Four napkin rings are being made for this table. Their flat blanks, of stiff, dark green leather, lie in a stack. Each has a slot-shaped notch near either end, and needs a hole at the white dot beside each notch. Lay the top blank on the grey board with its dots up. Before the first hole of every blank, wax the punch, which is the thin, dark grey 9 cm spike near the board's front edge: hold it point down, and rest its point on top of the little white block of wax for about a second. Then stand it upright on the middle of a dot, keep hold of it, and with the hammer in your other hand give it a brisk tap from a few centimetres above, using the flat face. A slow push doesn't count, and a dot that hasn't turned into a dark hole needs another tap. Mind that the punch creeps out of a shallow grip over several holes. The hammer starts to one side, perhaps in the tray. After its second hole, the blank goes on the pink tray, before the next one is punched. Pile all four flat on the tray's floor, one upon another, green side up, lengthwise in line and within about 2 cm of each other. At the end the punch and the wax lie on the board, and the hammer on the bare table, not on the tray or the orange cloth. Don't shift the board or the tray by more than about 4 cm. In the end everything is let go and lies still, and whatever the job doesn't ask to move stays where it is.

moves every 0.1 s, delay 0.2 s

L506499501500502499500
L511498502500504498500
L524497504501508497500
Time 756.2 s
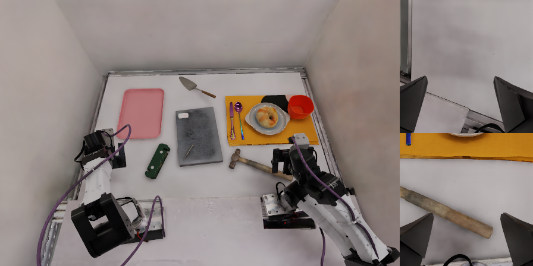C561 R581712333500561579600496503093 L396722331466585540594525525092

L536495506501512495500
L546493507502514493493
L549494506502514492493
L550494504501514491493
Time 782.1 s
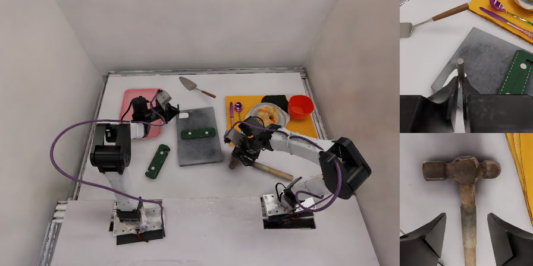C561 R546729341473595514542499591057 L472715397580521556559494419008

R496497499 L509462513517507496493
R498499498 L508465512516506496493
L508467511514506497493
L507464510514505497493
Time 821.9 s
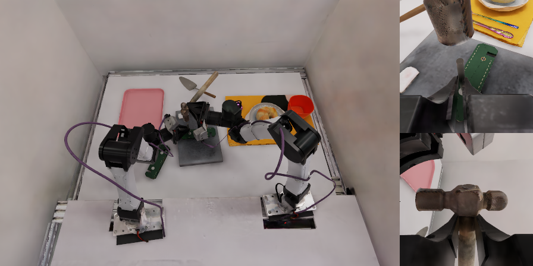C561 R481687382403503522497400504021 L483721377585507553553499415008

R504554495 L499503499
R504516496 L499499499
R503495496496500498490 L500495499
R503481497494500495490 L500491499
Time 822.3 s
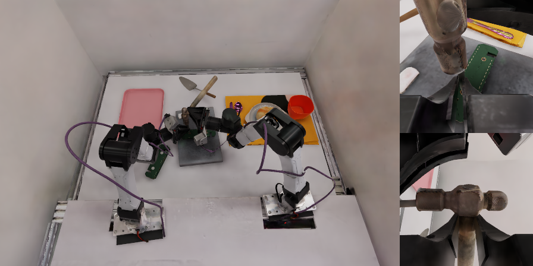C561 R480696382403498522502400499021 L483721377585507553553498415008

R502481496494500495490 L499491499
R502468498495500496490 L499492499
R500462500495500497490 L499492500
R499465502494500496490 L500492500
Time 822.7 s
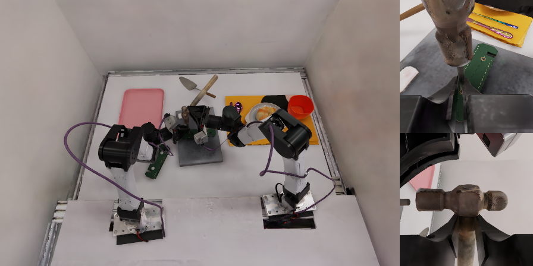C561 R481692382403501522499400502020 L483721377585508553553497415008

R499454501495499497490 L500477500
R500446499496500498490 L500462500
R506461501496501498490 L499460500
R512478502497501498490 L499467501
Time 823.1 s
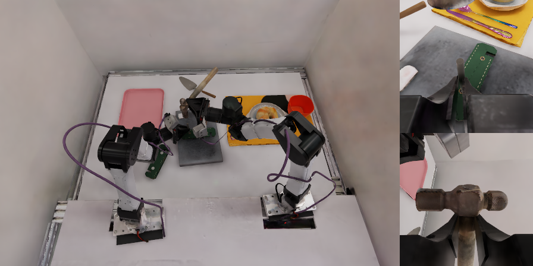C561 R480680382403503522497400504020 L483719377585509553553496415008

R524497508496504498490 L499480501
R534509515495506497490 L500486499497499502493
R543511519495508497490 L501485497496500506493
R547508517496508498490 L502483496496499510493
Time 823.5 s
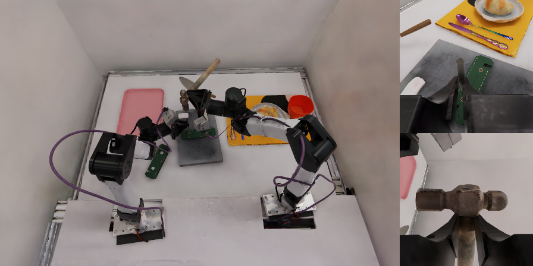C561 R483670383403503524498400503020 L483710377585509553553497415008

R546505513497507499490 L505491492493500517493
R544503511497506500490 L508505486489500522493
R543505510497505500490 L509516482485501525493
R543506510497505500490 L506522479484500527493
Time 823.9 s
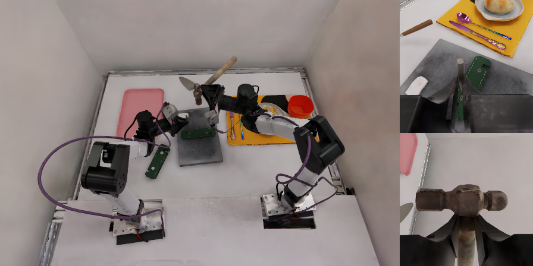C561 R497671391406505535497400505020 L484704376583517553554497416008

R543507511497505500490 L503524478483500528493
R542506510497505500490 L501522477484500528493
R542505510497505500490 L501518477485500528493
R542505510497505501490 L500516477486500528493
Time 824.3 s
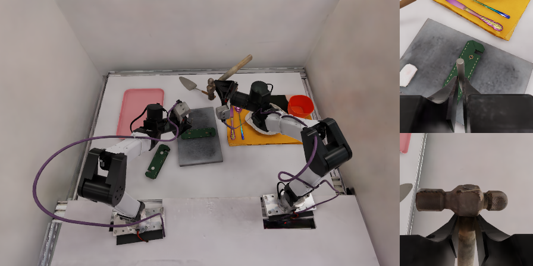C561 R510670397410505542497400506020 L487708372577543547554496416008

R542506510497505501490 L500516477485500529493
R541509510497505500490 L499518478485500529493
R541509510497505500490 L497523478483500529493
R540507509497505501490 L495526477483500529493
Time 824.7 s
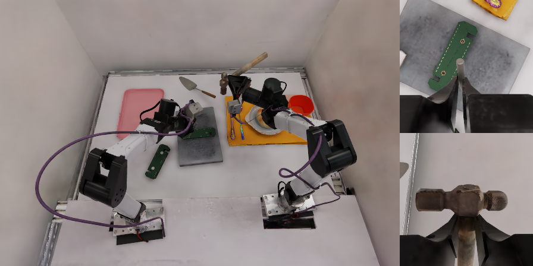C561 R524670403413504550498400506020 L489709367565565540554498416008

R540507509497505501490 L493526479483501529493
R539507509497505501490 L493524480484501529493
R531507506497503501490 L493523481484501529493
R523507504497502501490 L493523480484501529493
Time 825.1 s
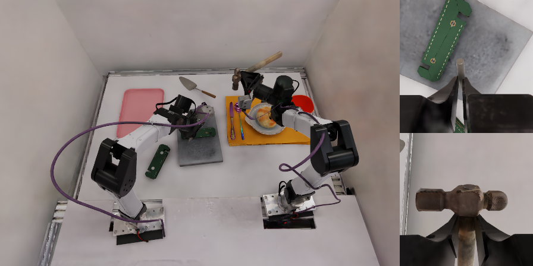C561 R537670409418504557499400506020 L490715363546584528555498416008

R511508500497500501490 L493522480484501529493
R503508498497498501490 L492520479483500529493
R500507497497498501490 L491519479483500528493
R500507497497498501490 L490518478483500528493
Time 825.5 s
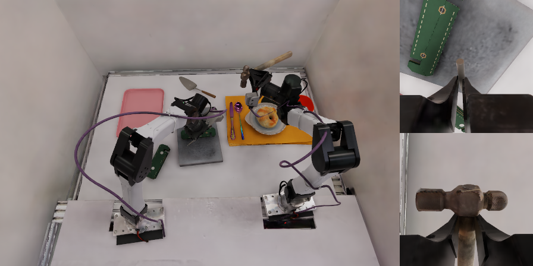C561 R545670412421504561500400506020 L491721361525596515553499416008

R501508498497499501490 L489518478486500525493
R501507498497499501490 L489517479488500521493
R501507498497499501490 L488517480491500516493
R501507498 L490515485494500511493
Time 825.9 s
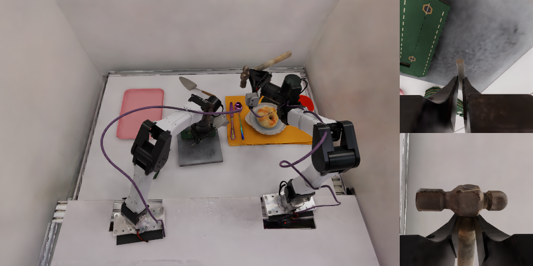C561 R545670411420504560500400506020 L492727359505600503554500416008

R501507499 L492512489497500507493
R501507499 L494512491497501505493
R500505499 L495514490497501505493
R500503500 L495516491497501505493
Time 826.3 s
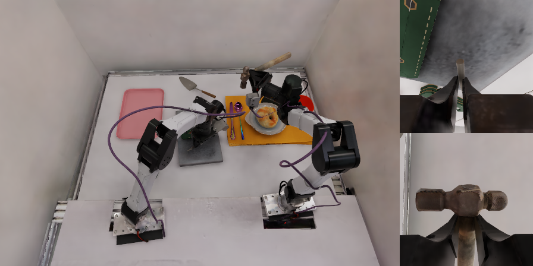C561 R545671411420505560500400508020 L490731357498600498555500416008

L495517490497501505493
L495515490497501505493
L495515491498501504493
L495515491498502504493
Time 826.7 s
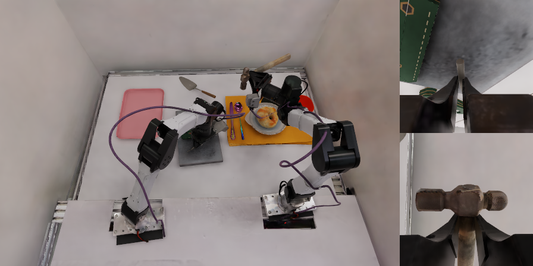C561 R545672411420505559500400509020 L490733357497600498555500416008

L495513491498502504493
L495510491498502504493
L496508492498502504493
L495507491497502505493
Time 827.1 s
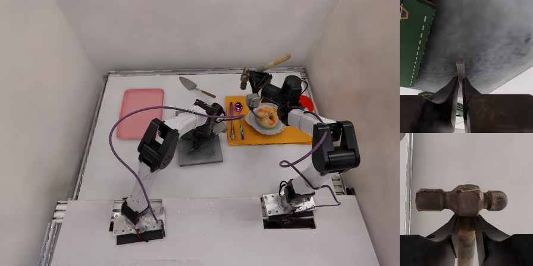C561 R545671411420505559500400508020 L490735357497600498555500416008

L495507491497502505493
L495507491497502505493
L495506491497501504493
L496503491498501503493
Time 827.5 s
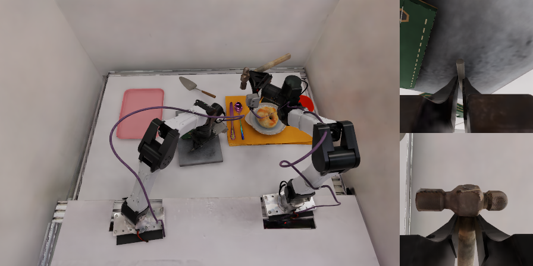C561 R545671411420505559500400508020 L490736357497600498555500416008

L496502492498501502493
L496502493497500502493
L496502493497500501493
L496502493497500501493
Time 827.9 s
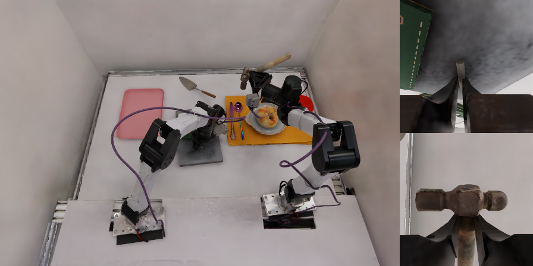C561 R545671411420505559500400508020 L490736357494600499554502416008

L496502493497500501493
L496502493497500501493
L496502493497500501493
L496502493497500501493
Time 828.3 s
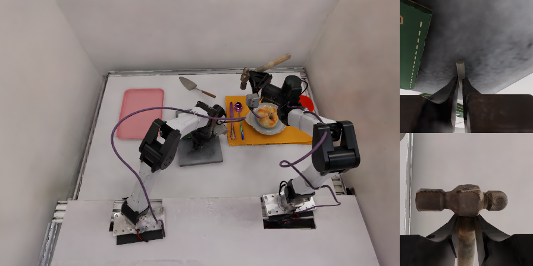C561 R545671411420505559500400509020 L490736357495600500553503416008

L496502493496500501493
L496502493496500501493
L496502493496500501493
L498501496498499501514
L500501499500499501500
L500501499500499501509
hold
L502501499
hold
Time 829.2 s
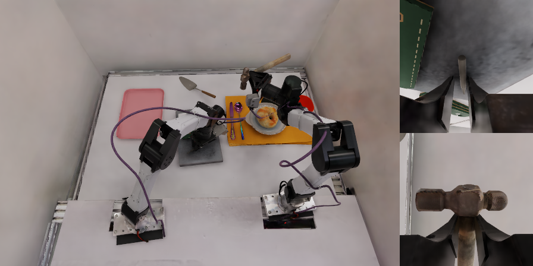C561 R545672411420505559500400509020 L489736357493600500553504415019

hold
hold
L502501500499500500511
L502501500499500500511
L502501500499500499508
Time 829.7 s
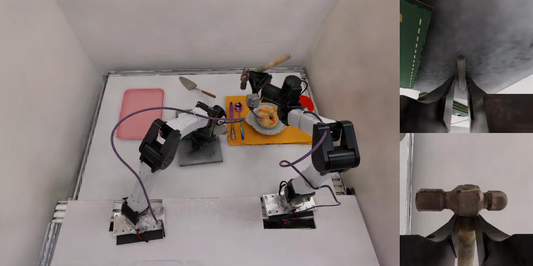C561 R545672411420505559500400509020 L489736356493600500554504416020

L502501499
L502501499
L502501499
L502483499
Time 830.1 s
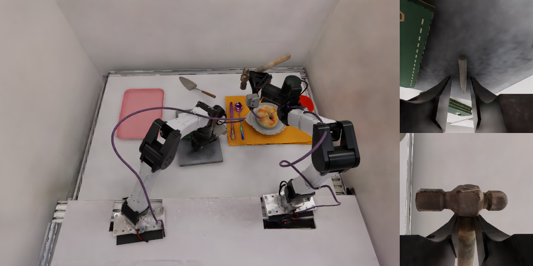C561 R545672411420505559500400509020 L489736357492600500554504416027

L502466499
L502463503501502497508
L502465510506504494508
L501471515508508489513
L501470522511512484508
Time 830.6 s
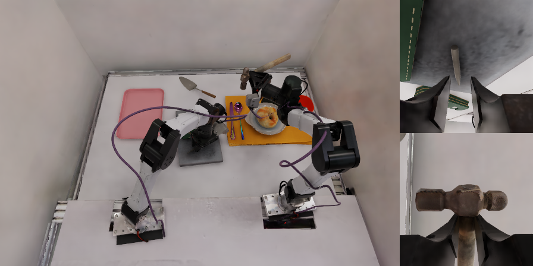C561 R545672411420505559500400509020 L490733354494600495554499416032

L502470532514515479513
L504471541516516475509
L505476547517517474513
L507479548517518473508
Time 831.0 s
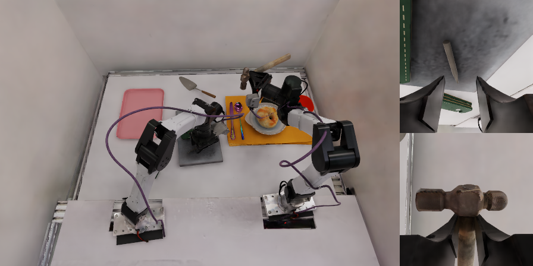C561 R545672411420505559500400509020 L491731354504600494546493411047

L508480546517518474513
L509478543518517475508
L509475539518514479506
L509474536517513481506
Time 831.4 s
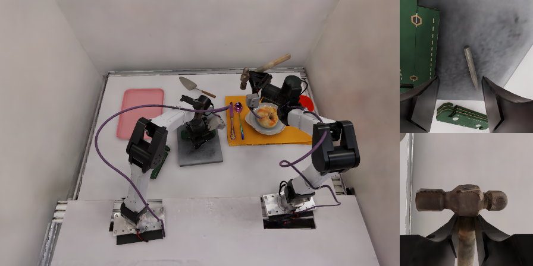C561 R545672411420505559500400509020 L490731362524597495533487406062

L508474533517511483506
L506476532516510484500
L505478530515509485500
L503476528515507487500
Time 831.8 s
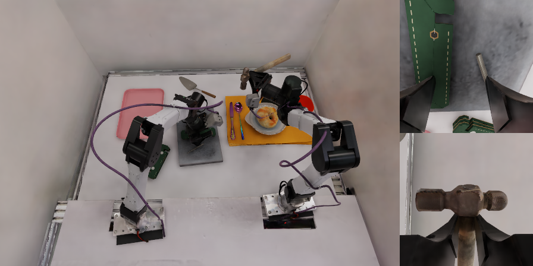C561 R545672411420505559500400509020 L492732367538592496521487403070

L503479527515507488500
L502481526514507488500
L502480525514505490500
L501480523513503492500
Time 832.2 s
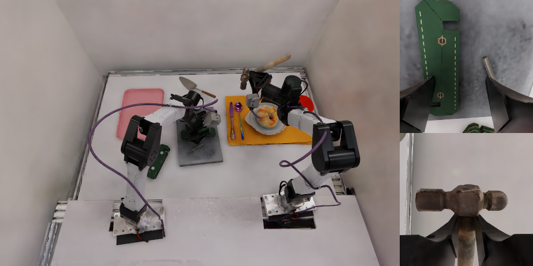C561 R545672411420505559500400509020 L494732370547588496514489402070

L500481520512502494500
L500480519511502496500
L499480519511501496500
L499480519511501496500
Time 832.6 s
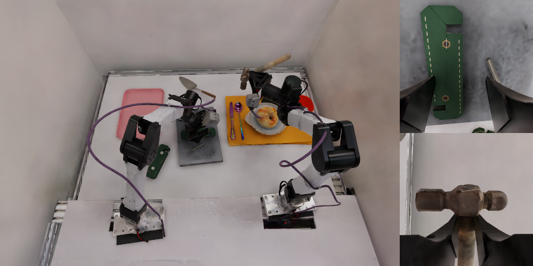C561 R545672411420505559500400509020 L494732371550586497511490401070

L499480518510500497500
L499482514509500497500
L500487508506500498500
L501494504
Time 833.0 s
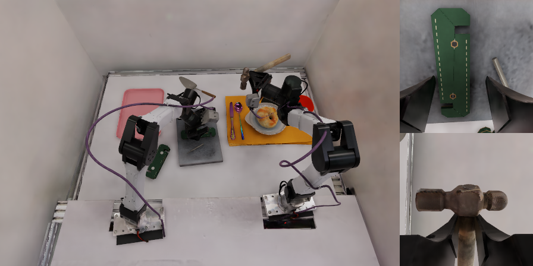C561 R545672411420505559500400509020 L494729374552585501510495401070

L499502499
L498506497
L498506497
L499505498
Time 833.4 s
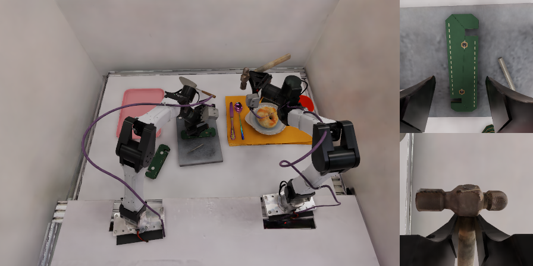C561 R545672411420505559500400509020 L494726376554584506510501400070

L499505498
L499504498
L499504498
L499504499
L499504499
L499503499
L499510499499499501500
L499517500499498501500
L498516500
L499518502
L500516504
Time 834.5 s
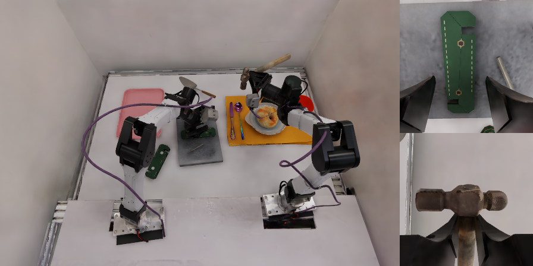C561 R545672411420505559500400509020 L494728375554584505510499400070

L501516505
L501516505
L501514504
L500514504
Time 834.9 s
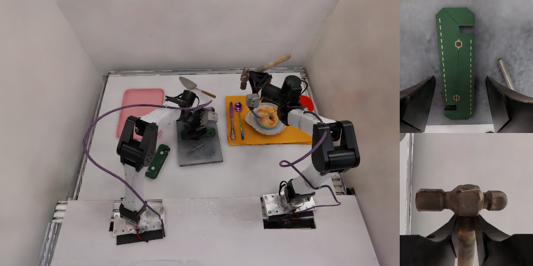C561 R545672411420505559500400509020 L494732375554584504510499400070

L500513503
L500513504
L500510503
L500508503
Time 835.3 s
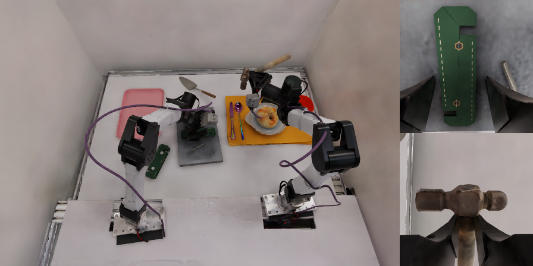C561 R545672411420505559500400509020 L494735375554584505510499400070

L500508503
L500507503
L500507503
L500507503
L499507503
L499507503
L499507503
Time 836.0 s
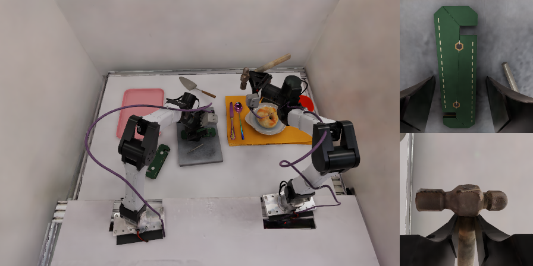C561 R545672411420505559500400509020 L494735375554584505511499401070

L500507502
L499507502
L499507502
L499507502
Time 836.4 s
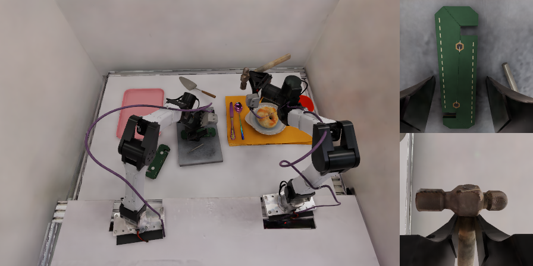C561 R545672411420505559500400509020 L494735375554584505511499401070

L499507502
L499504502500500501490
L499500502500500501490
L499500501500500501463
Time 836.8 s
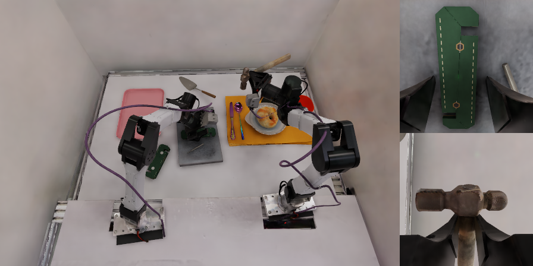C561 R545672411420505559500400509020 L494735375554584506512499401069

L498500499499501502469
L498501499499501502477
L497500498499501502483
L497501498499501502483
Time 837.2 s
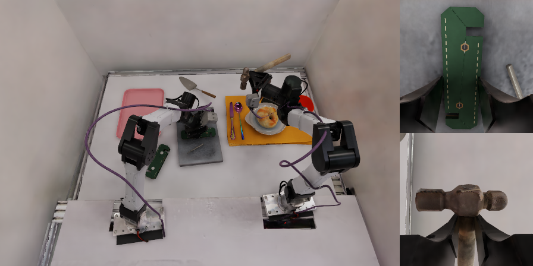C561 R545672411420505559500400509020 L494735377554584507513500401048

L497501498499501502483
L498486498
L498471498
L497466499
L497462499501500500490
L490461503502495498490
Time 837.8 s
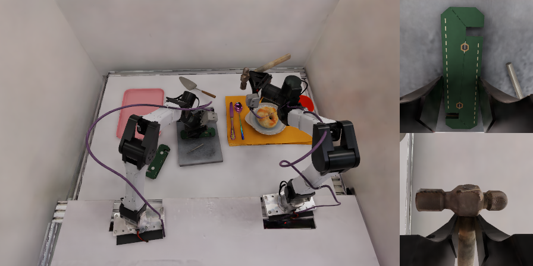C561 R545672411420505559500400509020 L493734376553585505513498401048

L481460507503490498490
L472459513504483497490
L463459519506478496490
L459463519506475496490
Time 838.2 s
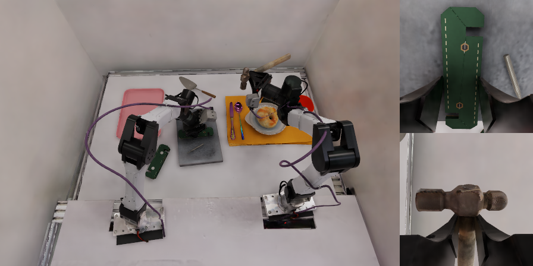C561 R545672411420505559500400509020 L490732377550587505517496402048

L460468520507474495490
L462471522507473495490
L463471523508473495490
L463469525509473496490
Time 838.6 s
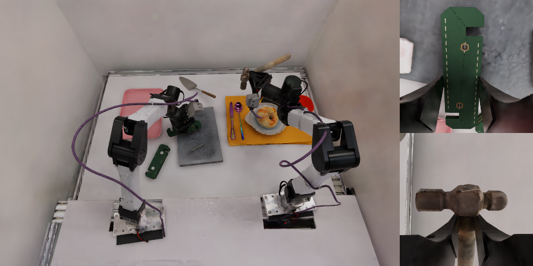C561 R545672411420505559500400509020 L475730381546587517540496409048

L463468526510473496490
L462467526510473496490
L461468526510473496490
L460468526510473497490
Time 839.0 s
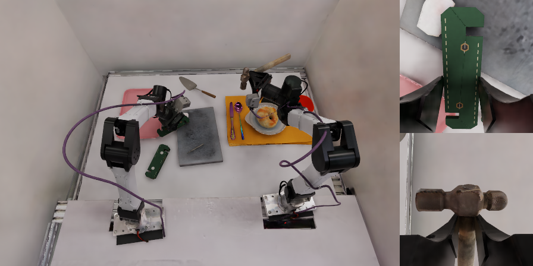C561 R545672411420505559500400509020 L460730386539587530565497424048

L460468526510473497490
L461468526510473497490
L460469526510473497490
L459469527510473498490
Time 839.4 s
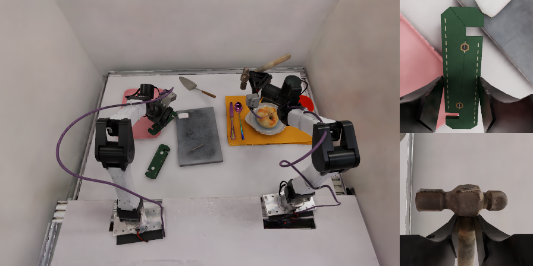C561 R545672411420505559500400509020 L448730391530587539581498441048

L458469529511473498490
L460473530511473498490
L464477531511474499490
L474481527510480499490
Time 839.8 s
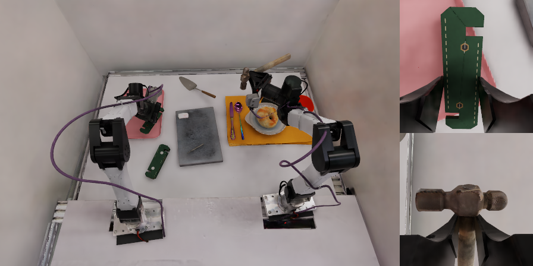C561 R545672411420505559500400509020 L433729395517586548594500467048

L481487523509483499490
L485489521509485499490
L487488522510487499490
L489489520510488499490
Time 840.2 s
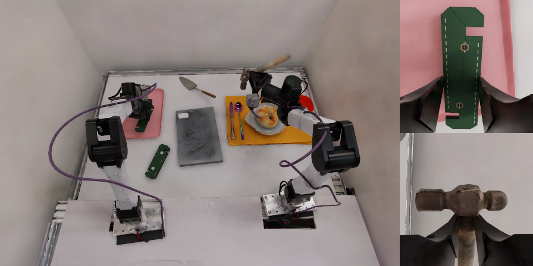C561 R545672411420505559500400509020 L426731398508586551599500483048

L490488518509490499490
L492486516508492499490
L493487513508493499490
L493488513507493499490
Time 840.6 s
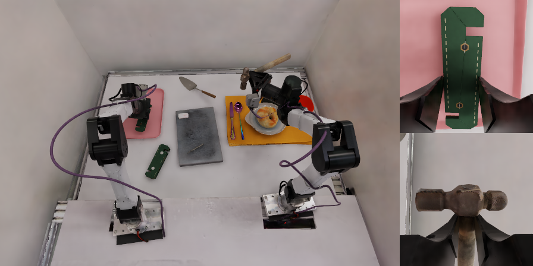C561 R545672411420505559500400509020 L423733400503585553600501492048

L493488514508493499490
L493490512507493499490
L494488511507494500490
L496485511507496500490
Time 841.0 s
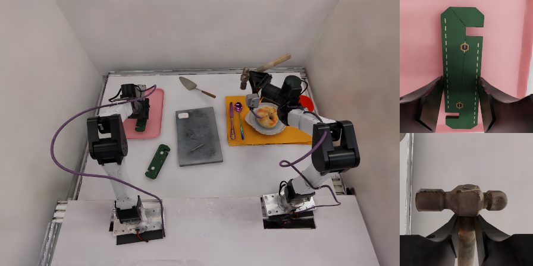C561 R545672411420505559500400509020 L421735401501584554600501497048

L497484510507497500490
L498484509507498499490
L499484509506498499490
L499484508506498499490
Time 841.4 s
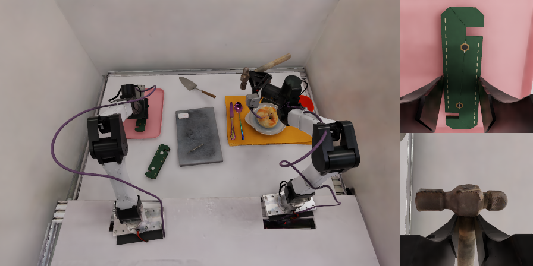C561 R545672411420505559500400509020 L420736402499584554600501500048

L499484508506498499490
L499485507505499500490
L500486505504500500490
L500487503503500500490
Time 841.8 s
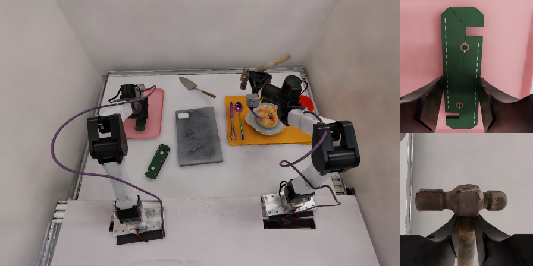C561 R545672411420505559500400509020 L420735403498583556600501502048

L500488502
L501490502
L501494501
hold
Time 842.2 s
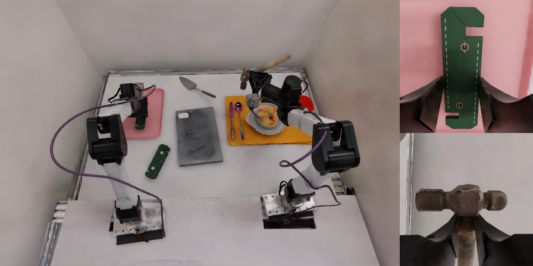C561 R545672411420505559500400509020 L420733404498582558600501502048

L501502499
L501503499
L501503499
L501503499
L500503499
L500503499
L500503499
L500502499
L500502499
L501511497497500500490
L501519495495500499490
L501526494494500499490
L501532492493500499490
L501533492492500499490
